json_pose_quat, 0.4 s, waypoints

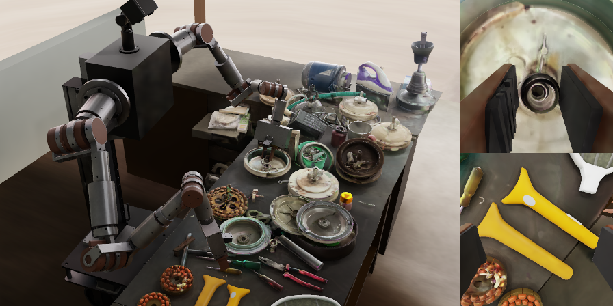R 469 -452 180, 28 1 -96, 59 -79 16, 72. L 407 259 71, -8 -40 -91, -98 18 1, 24. Camera 872 -1471 1313, -28 77 -56, 94 34 0
{"right": {"position": [0.469, -0.452, 0.180], "rotation": [0.039, 0.937, 0.319, 0.135], "gripper": 0.072}, "left": {"position": [0.407, 0.259, 0.071], "rotation": [0.164, 0.629, -0.749, 0.130], "gripper": 0.024}}

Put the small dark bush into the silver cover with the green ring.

{"right": {"position": [0.467, -0.453, 0.178], "rotation": [0.040, 0.938, 0.319, 0.134]}, "left": {"position": [0.407, 0.259, 0.132], "rotation": [0.161, 0.631, -0.748, 0.130], "gripper": 0.005}}
